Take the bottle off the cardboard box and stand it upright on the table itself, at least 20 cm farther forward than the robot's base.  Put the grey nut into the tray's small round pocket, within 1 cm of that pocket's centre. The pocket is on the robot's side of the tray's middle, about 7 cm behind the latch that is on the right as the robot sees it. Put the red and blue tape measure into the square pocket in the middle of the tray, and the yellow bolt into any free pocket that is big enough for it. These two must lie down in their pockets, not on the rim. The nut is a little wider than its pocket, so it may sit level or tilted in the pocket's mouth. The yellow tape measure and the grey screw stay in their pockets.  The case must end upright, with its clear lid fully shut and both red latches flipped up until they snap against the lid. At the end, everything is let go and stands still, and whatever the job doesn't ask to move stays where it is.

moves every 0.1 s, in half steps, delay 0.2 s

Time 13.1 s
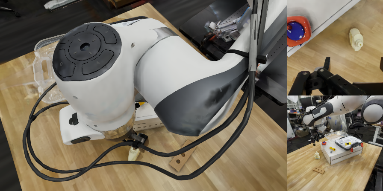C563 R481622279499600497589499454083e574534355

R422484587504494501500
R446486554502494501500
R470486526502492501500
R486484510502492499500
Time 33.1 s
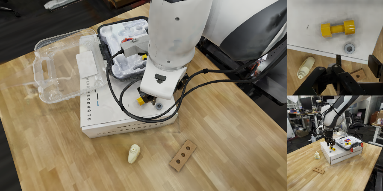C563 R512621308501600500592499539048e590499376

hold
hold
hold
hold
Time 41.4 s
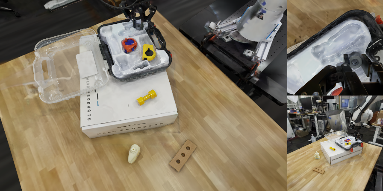C563 R494624390500600500597500474024e591491399

hold
hold
R501496502500500500516
R502496501499500498516
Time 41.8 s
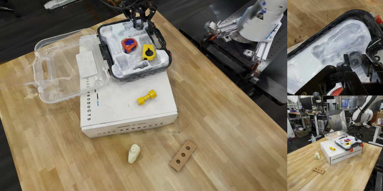C563 R494624390500600501597500474024e591491399

R502496501499500498516
R502494499499500498516
R502476499499500498508
R501458498
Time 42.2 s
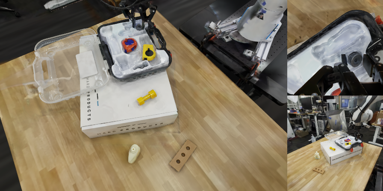C563 R494624390500600501597500474035e591491399

R506440471499510498514
R511428446499520498514
R521440397499536498512
R527458362499548498500
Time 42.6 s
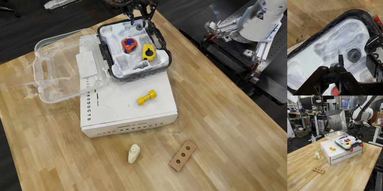C563 R494620389500600501596501472046e593490399

R533482333499556498500
R533498322499560498500
R531510321501560496500
R526518325501558496500
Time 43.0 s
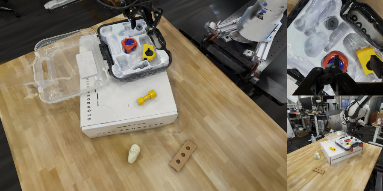C563 R497613369499600500586501450054e597489397

R519530329503554495500
R514540328503550495500
R511544346503544495500
R507544360503538495500
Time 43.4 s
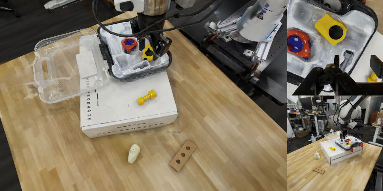C563 R503614342498600499569501427054e597490389

R503538394502530493500
R499530421502522493500
R494522454500514494500
R494516475500508494500
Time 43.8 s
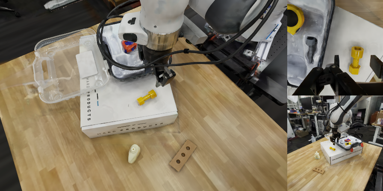C563 R506618323497600500555502416054e594495381

R498512486500504492500
R501510489500504492500
R501510489500502492500
R501510489498502492500
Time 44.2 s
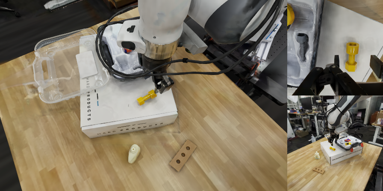C563 R505620320497600501552502415054e593496378

R499510490498502494500
R498510492
R499506496
hold
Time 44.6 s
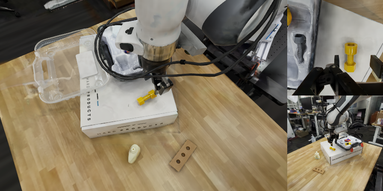C563 R505620319499600501550501414054e592497377

hold
R502496501
R502496501
R502496501
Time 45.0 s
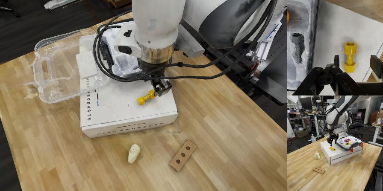C563 R505621318500600501550500413054e591498377

R502496501
R502496501
R502496501
R502496501
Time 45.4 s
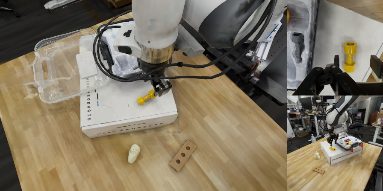C563 R505621318500600500551500414054e591498376

R502496501
R505516503
R505534503
R507562502
R504588501501502502500
R498590501
R494584500
R491558499
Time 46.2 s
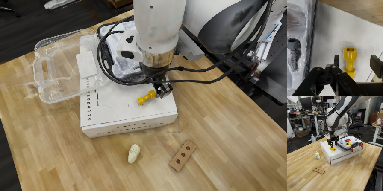C563 R507627319502600501551500414054e590499375

R491534497
R490518495
R490510495
R493510496
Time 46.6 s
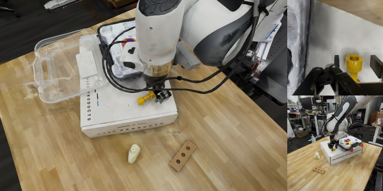C563 R507634319502600502550501414054e588503373

R498510499
R500508500
R502506501
hold
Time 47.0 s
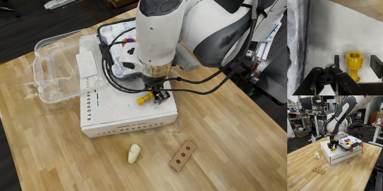C563 R506635318500600501550500414054e587503372

hold
hold
hold
R500498500500502500460
R500498500500502500460
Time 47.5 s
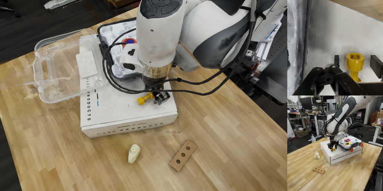C563 R506636319500600501550501414054e587503372

R500498500500502500460
R500498500500502500460
R500498500500500500467
R500498500500500500471
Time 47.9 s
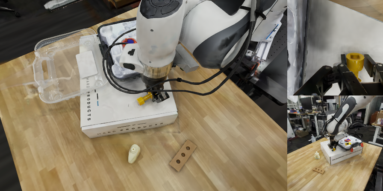C563 R506636318500600501550500413031e587503372

R500498500500500500471
R500498500500500500471
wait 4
R500480500
R500462500
R501424502500496500490
R503392503499494498490
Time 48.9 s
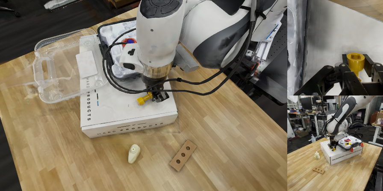C563 R506635318500600500550500413028e587503373

R495376525501480498490
R484374543503466497490
R461408579506446498490
R446444604506430498490
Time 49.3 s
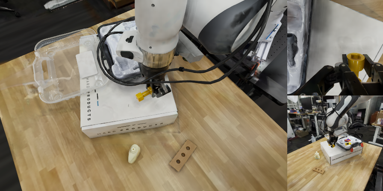C563 R505623317499600498553498415028e590499377

R433476623506418500490
R429496629508410498490
R427502629508406498490
R427502623506404498490
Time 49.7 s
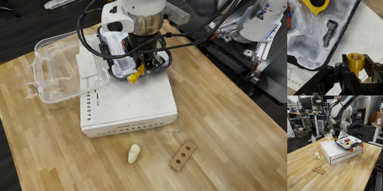C563 R497613331499600497576499435028e591495384

R421502625506404498490
R413502627506404498490
R410504628506406498490
R405506627506406498490
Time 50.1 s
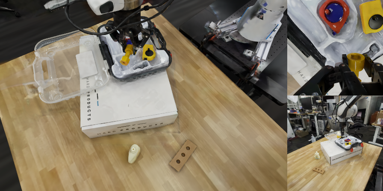C563 R486612350499600497597500475028e587495390

R414522610506418498490
R426538592508428498490
R448556556507448496490
R466566527507466496490
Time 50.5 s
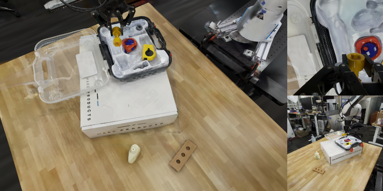C563 R474612370498600497599502516028e582497395

R477564507505478496490
R480556498504486499490
R480538498504488501490
R480522502502492501490
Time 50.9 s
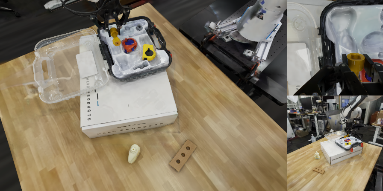C563 R471620375501600499595499530028e576501396

R480510504502492501490
R481506506502492501490
R482506503502492501490
R484508503502492501490
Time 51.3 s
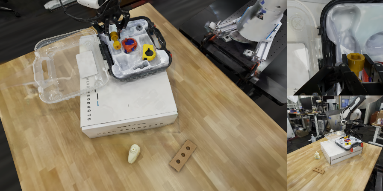C563 R471623375501600499595499531028e574503395

R487508504504494501490
R490508503
R494506502
hold
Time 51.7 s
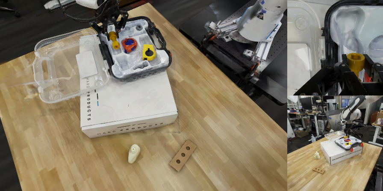C563 R469623375501600500594500534028e574504395

hold
R502496501
R504496501
R504496501
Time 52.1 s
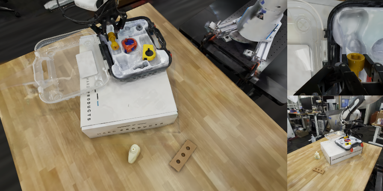C563 R468624375500600500594499534028e573505395

R504498501
R504498501
R504498501
R504498501
R504498501
R504496501500500500515
R504496501500500500515
R504496501500500500515
R504494501500500500510
R504476501500502500500
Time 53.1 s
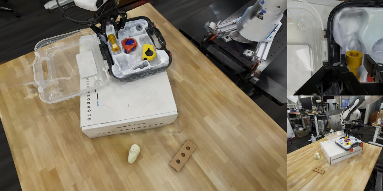C563 R468624375500600500594500534038e573505395

R502458501500504500500
R493440504496530499516
R482428510493554498516
R466436512491586497515
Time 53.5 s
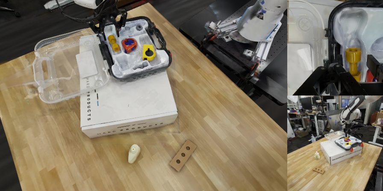C563 R468622375500600500594500533044e574504395

R455452512486606496505
R449470509483618493500
R445484506481622491500
R440496504480624489500
